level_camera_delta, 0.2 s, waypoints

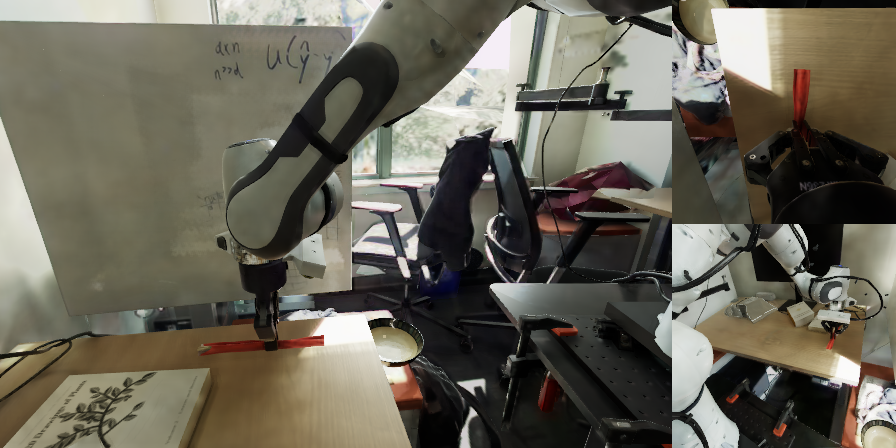R -117 391 480, 3 100 -1, 9 -1 -100, 14. Camera 455, 0 33 94, 100 1 0

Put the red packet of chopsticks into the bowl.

R499497499500500499486
